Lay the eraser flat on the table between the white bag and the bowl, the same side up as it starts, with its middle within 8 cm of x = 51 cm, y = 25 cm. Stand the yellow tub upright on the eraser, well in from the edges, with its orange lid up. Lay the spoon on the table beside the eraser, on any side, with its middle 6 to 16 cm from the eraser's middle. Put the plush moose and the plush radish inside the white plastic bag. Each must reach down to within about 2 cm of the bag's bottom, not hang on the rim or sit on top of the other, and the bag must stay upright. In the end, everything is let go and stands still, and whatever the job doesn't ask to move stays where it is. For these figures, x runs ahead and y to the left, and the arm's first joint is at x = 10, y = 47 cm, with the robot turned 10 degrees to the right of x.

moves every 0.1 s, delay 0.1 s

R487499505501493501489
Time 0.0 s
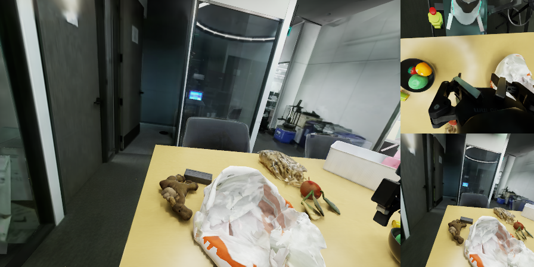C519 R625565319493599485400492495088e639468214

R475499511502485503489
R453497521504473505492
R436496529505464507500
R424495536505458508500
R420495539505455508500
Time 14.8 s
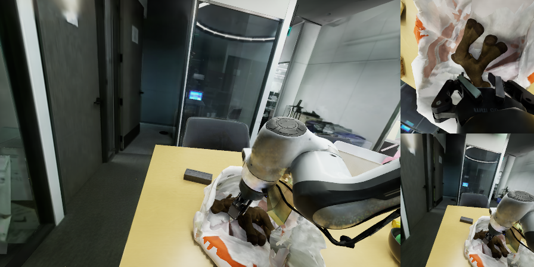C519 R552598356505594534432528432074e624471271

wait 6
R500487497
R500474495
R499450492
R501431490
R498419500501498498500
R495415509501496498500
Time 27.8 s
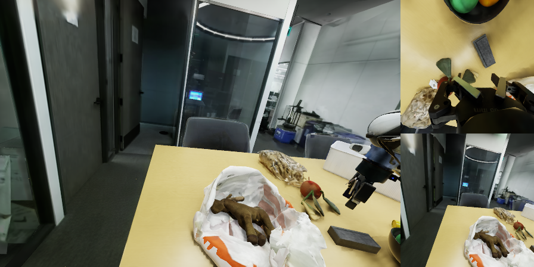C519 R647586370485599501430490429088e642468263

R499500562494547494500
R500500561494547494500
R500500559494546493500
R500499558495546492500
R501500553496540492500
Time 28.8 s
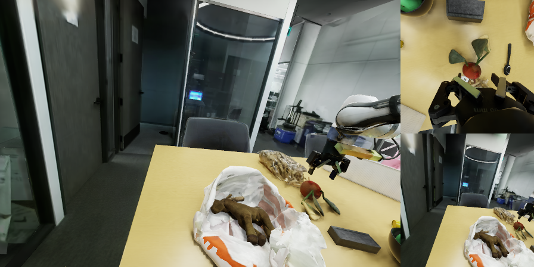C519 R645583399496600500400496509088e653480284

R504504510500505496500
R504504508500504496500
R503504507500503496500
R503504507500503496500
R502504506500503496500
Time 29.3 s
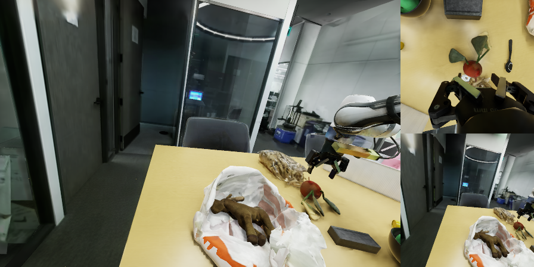C519 R645583401497600500401497512088e654482286

R501503504499502498500
R500501502
hold
hold
hold
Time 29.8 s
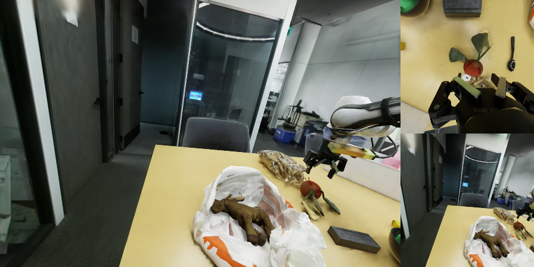C519 R646584402500600499401500515088e653483288

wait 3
R501514500
R501528500
R501542501
R500551502
R499549503
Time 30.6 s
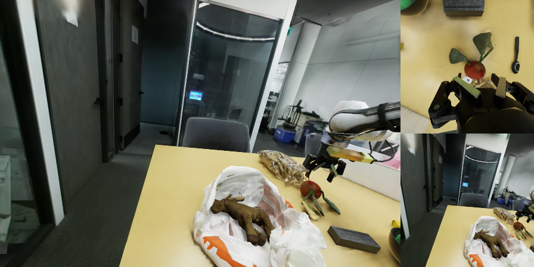C519 R646592402500600497401501514088e654486290

R498542503503501500500
R498530503503501500500
R498521503503501500500
R499511503503500500500
R499505503504500500500
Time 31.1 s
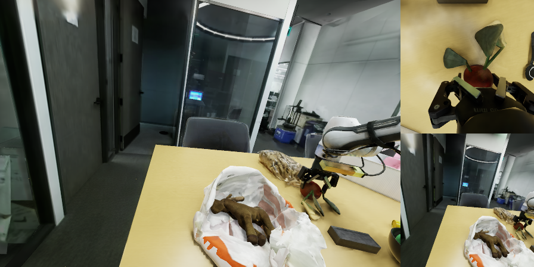C519 R646604402500600496401500515088e656490294

R499502503504500500460
R499501502503500500460
R500501501503500500460
R500501501503500500460
R500501500502500499460
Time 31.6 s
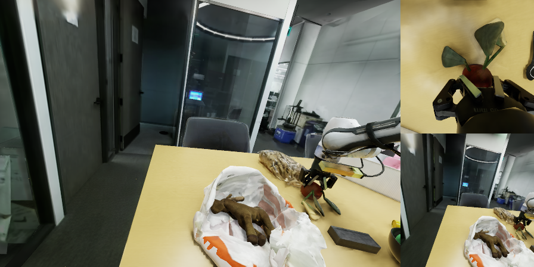C519 R646605403500600498401500515061e656490295

R500501498501500499460
R500501497501500499460
R500501497501500500460
R500501497
R500501497
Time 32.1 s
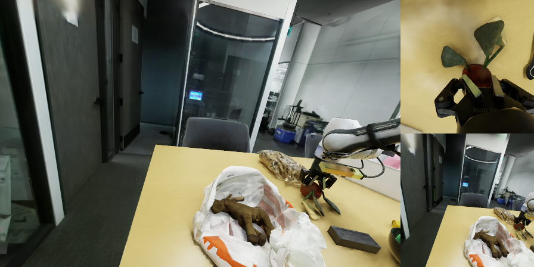C519 R646605403500600500401500515056e656490294

R500501497
R500501498
R500486498
R500471499
R493447494499499500490
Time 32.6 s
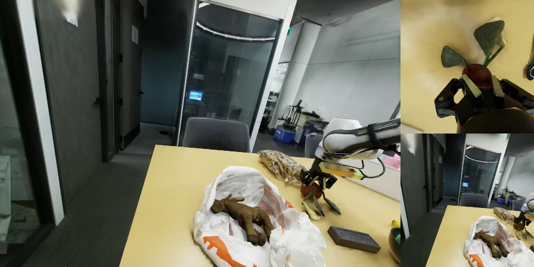C519 R646604403501600501401500514056e654488292

R485425489499498500490
R467420478499484497490
R452423469500469493490
R439437457499460491490
R432449448498456489490
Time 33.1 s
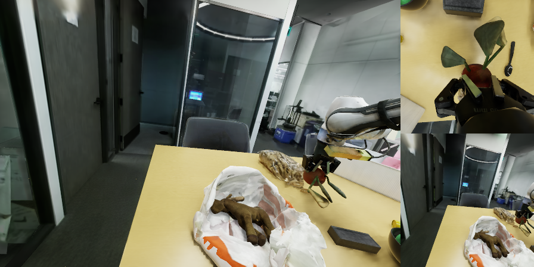C519 R635580398507600504400507494056e646478282

R430456444496454487490
R431458443496454486490
R432457444494454485490
R434456446493454485490
R433455447492456485490
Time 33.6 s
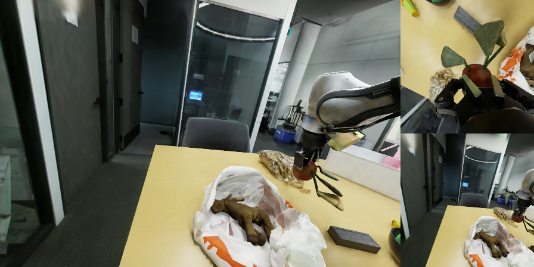C519 R608567379521597509422523442056e632468265

R432455449492458486490
R431458449491460486490
R429460449489461486490
R429466450487460485490
R428469453486459484490
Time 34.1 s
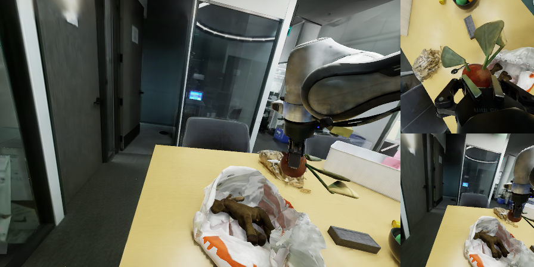C519 R584556361533593515460528413056e622466252

R432475460485458482490
R435481465483457482490
R435495468481460483490
R433506470480463484490
R440516477480469486490
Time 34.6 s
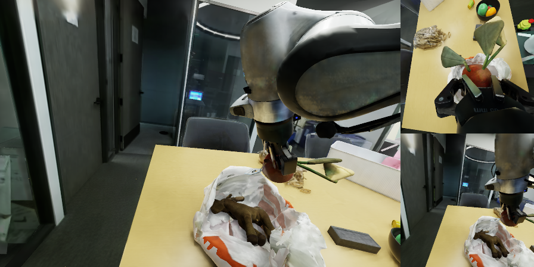C519 R561550342548585523515518403056e619466252

R448521483481473488490
R463521493484483493490
R476517499488491497490
R485507504491496500490
R490498505494498500490
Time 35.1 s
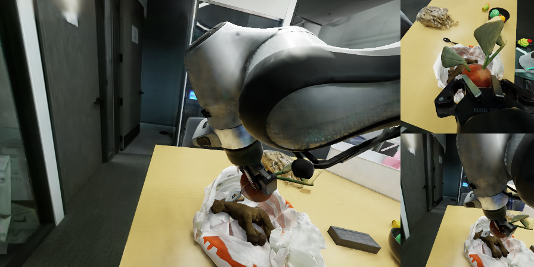C519 R548561335553581524541500409056e616472268

R492491505495498500490
R493488504496498500490
R493488503496498500490
R493488502496498500490
R493490502497499501490
